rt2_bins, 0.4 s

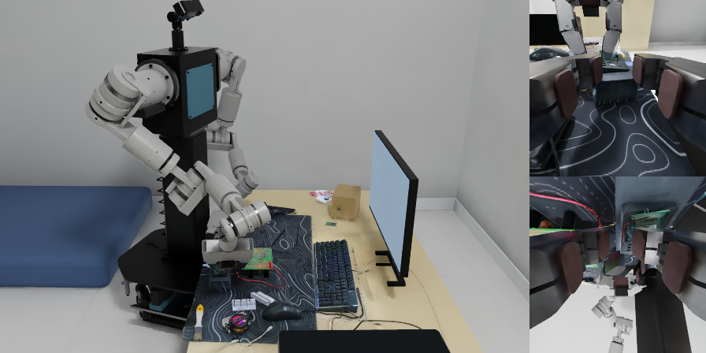R 287 -248 57, -31 67 -68, -92 -40 3, 40. L 227 -195 58, 25 -96 -13, -97 -25 -3, 52. Camera 940 -1678 962, -32 88 -34, 94 34 0

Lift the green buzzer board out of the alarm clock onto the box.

0 129 126 128 128 128 128 154 128 128 128 128 128 128 126
